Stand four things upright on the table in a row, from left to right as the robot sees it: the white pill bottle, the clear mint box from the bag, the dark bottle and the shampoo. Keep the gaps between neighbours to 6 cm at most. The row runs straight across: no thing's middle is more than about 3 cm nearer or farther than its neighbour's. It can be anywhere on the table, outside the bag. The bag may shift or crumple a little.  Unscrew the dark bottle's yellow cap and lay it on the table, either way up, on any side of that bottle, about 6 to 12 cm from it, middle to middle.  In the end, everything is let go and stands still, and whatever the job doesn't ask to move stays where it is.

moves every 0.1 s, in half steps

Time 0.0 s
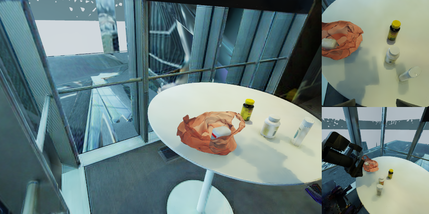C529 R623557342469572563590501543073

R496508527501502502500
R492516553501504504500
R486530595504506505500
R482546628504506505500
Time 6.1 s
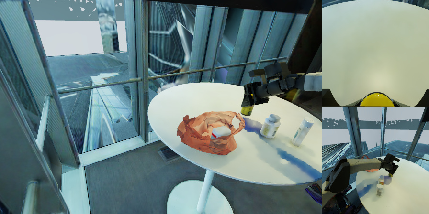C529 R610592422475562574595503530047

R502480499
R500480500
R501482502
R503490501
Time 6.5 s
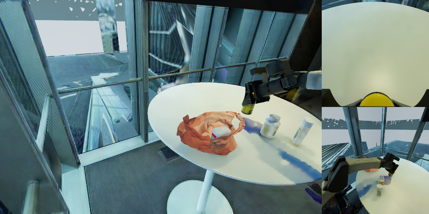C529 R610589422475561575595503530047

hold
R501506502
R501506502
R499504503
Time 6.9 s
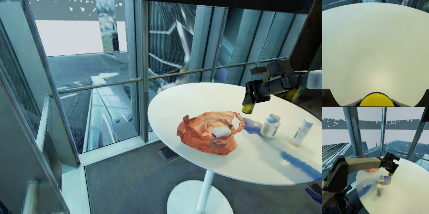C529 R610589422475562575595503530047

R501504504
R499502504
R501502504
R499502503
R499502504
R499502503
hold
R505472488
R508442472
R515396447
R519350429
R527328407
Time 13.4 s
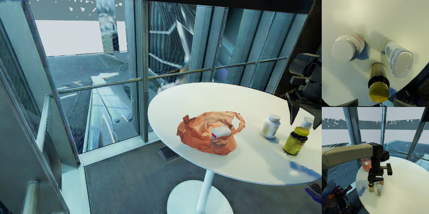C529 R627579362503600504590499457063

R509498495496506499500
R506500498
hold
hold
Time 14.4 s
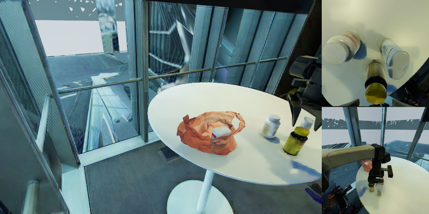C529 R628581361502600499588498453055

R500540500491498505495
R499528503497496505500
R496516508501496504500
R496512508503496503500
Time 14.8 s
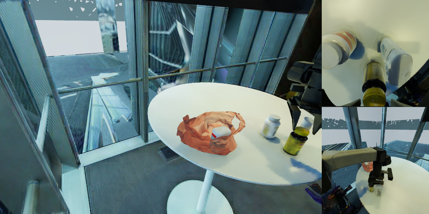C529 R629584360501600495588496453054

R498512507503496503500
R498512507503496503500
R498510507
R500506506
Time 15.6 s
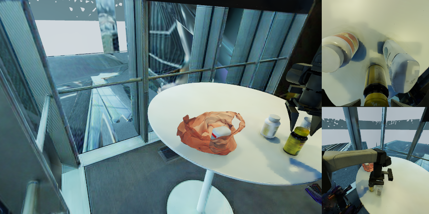C529 R628586361500600496589498454054

R502496499
R501496497
R502496499
R500496500
R499496498
R499496498
R499496498
R499496498
R500496500
R499496498
R500496500
R500496500
hold
R500496500500500500471
R500496500500500500471
R500496500500500500485
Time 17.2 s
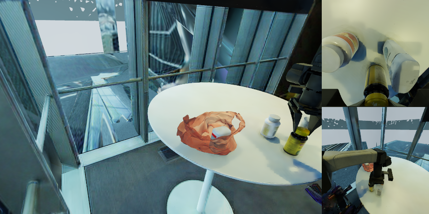C529 R628586361500600496589498454037

R502496499500500500489
R502496499500500500490
R500498500500500500490
R499524503
R498552507
R498552507
R498550507
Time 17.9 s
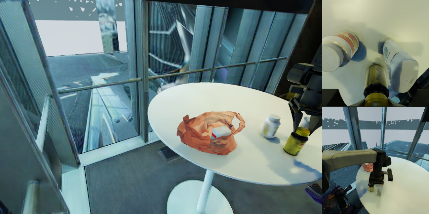C529 R628586361499600497589499454036

R496550508499480498490
R496550508499462498490
R499550509499434498490
R501550510499414496490
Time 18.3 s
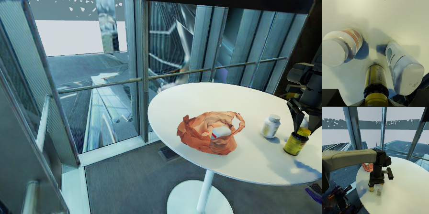C529 R629586361498600498595501470036

R497550511499400496490
R497550509498392494490
R497550509498388494490
R497550511498388494490
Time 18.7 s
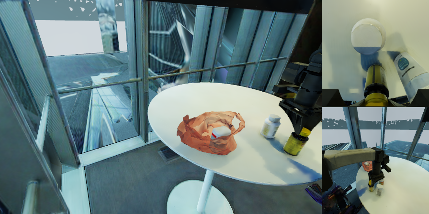C529 R628586361498600498598502518036

R498550513498386494490
R499552515498386494490
R499550517498386494490
R499552517498386494490
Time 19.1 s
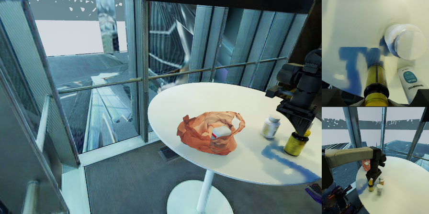C529 R628586360500600497576502565036

R500538515499398496490
R498526513501410496490
R497506511501430496490
R498488507501444497490
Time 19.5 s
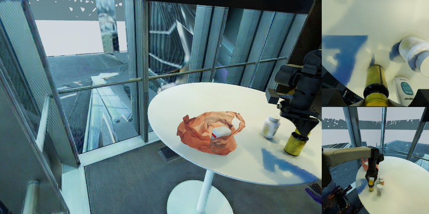C529 R629586361501600496545503589036

R500474500501460497490
R501462496501472497490
R504450480504480499490
R509446462501486497490
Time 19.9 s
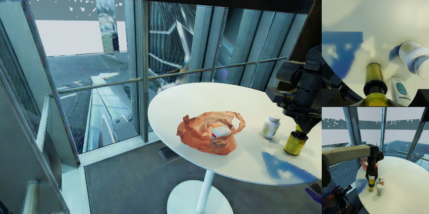C529 R629582361501600498534501594036

R509458462501490497490
R506476467499494496490
R503496476494494496490
R501508483494494494490
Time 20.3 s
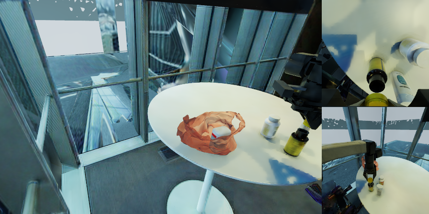C529 R630577358500600500532500595036

R501510483494494494490
R501510485494496496490
R500508485494496496490
R501502491
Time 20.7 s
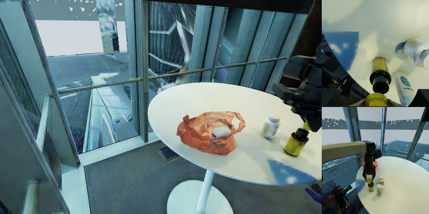C529 R629578357501600498531502595036

hold
hold
hold
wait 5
R489484506505492515490
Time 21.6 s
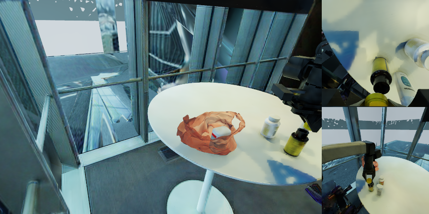C529 R629578357502600497530502596036

R476472512508484533490
R455450518513474561490
R435434525514464584490
R411460543510452585490
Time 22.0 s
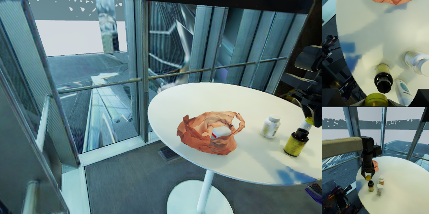C529 R626571356480598498517505598036

R387494555507438580490
R378556558507434542490
R384616552502434506490
R406652541502444480490
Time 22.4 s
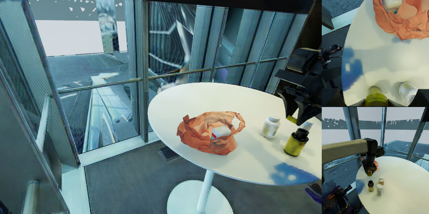C529 R613578360466593489487507599036

R422654544510454474490
R456626548517472482490
R482608548518486490490
R493592544513496496490
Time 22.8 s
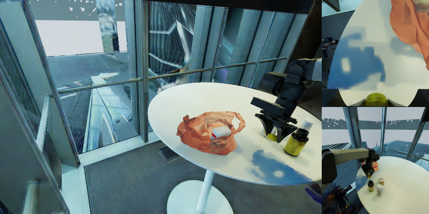C529 R606595360478596485470508595036

R495580544513500500490
R490566541511500503490
R491558537509500503490
R489552533508502504490
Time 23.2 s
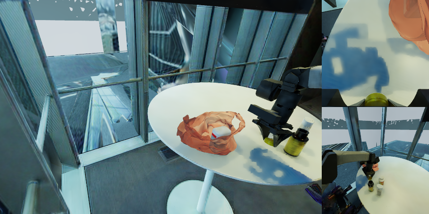C529 R606601362479597488469505595036

R493554530505502503490
R493548525
R495544523
R495542523
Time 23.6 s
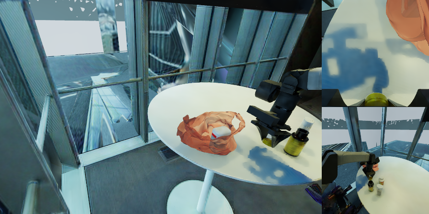C529 R605602363478597489469504595036

R496540520
R496540520
R496540520
R497532518
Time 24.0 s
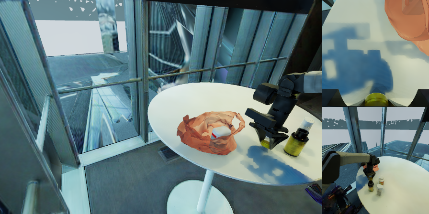C529 R605606364478597488469505595036

R498516513
R499500511
R501494508
R501494504
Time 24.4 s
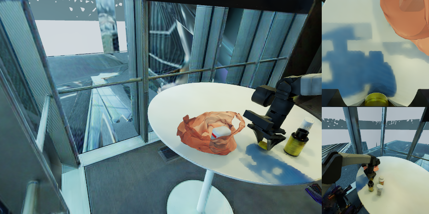C529 R605608365478597489470504595036

R500494500
R500496500
R500496500
R500496500
R499496498
R500496500
R500496500
R500496500
R500496500
R500496500
R500496500
R500496500
R500496500
R500496500
R500496500500500500523
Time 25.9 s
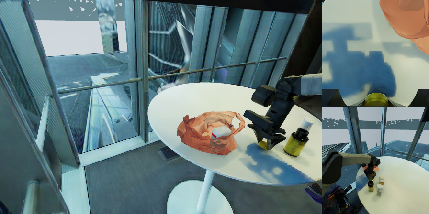C529 R605608365478597489470504595039

R500496500500500500523
R500496500500500500517
hold
hold
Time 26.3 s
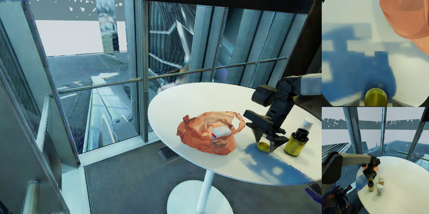C529 R605608365478597490470503595058

hold
hold
hold
R501466497499502503500
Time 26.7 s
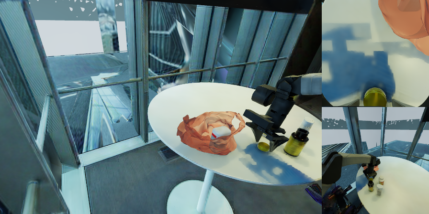C529 R605607366478597490470503595058

R501432497497504505500
R501382497497530509500
R504348492496558514500
R522342489492586519500
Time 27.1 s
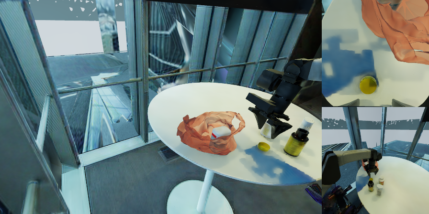C529 R605591370473596498484498599058

R536344488488602523500
R558380496489610525508
R568418503490614526508
R573482506491616526510
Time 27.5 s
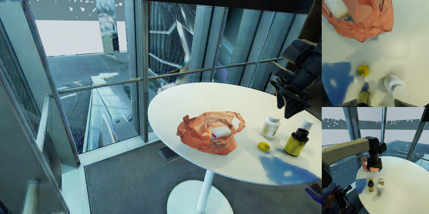C529 R616572372467593514537499593067

R566528523500616525500
R552560538509604520507
R541566556518594517500
R518538557523566514500
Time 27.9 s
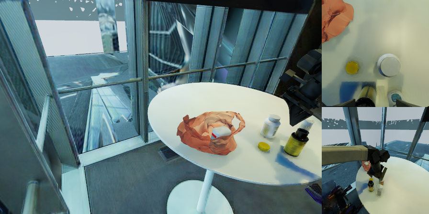C529 R627582372473593525577505564073

R501508550523540512500
R491484543521520508500
R490480528517512507500
R492486515512508505500
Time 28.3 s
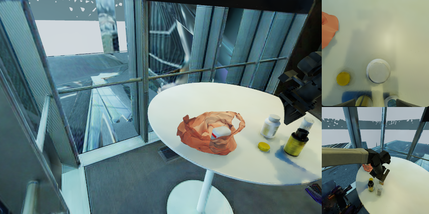C529 R627583377474590534583503555073

R493488511509506503500
R496492506507504502500
hold
R499508496
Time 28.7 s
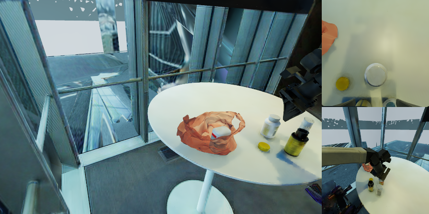C529 R627581378473588539585502553073

R498510494
R499506496
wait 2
R493516511
R486532523
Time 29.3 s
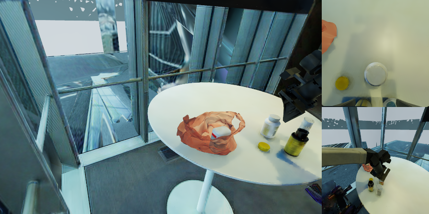C529 R627582378474588539585502552073

R478552536
R469574548
R465584553
R461580555
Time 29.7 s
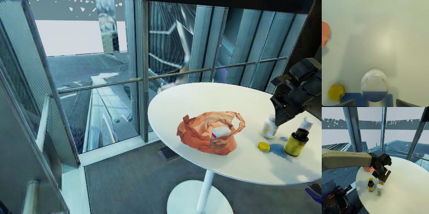C529 R625591383474589537585503552073

R465560549
R468544546
R476528535
R481520527
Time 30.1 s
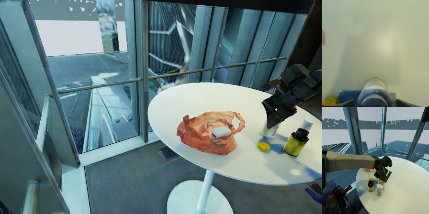C529 R622596387474589538585502552073

R487518517500498500494
R488520514498498501494
R487520512498498501493
R488522510
